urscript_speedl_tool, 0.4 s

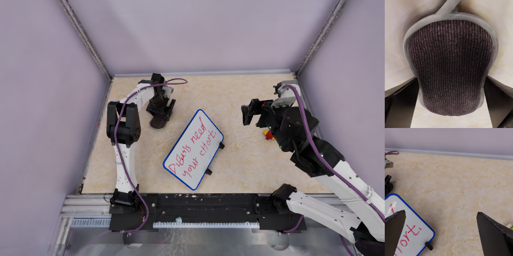R 199 525 379, -21 18 96, 98 12 19, 88. L -204 846 559, 7 98 18, 93 0 -36, 81. Camera 861, -4 87 49, 100 4 0

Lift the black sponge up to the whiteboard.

speedl(in_tool([-0.001, -0.006, 0.000, 0.01, -0.01, 0.01]), a=5) # right
rq_move(8) # right
speedl(in_tool([0.012, 0.050, -0.181, -0.34, 0.15, -0.59]), a=5) # left
rq_move(140) # left
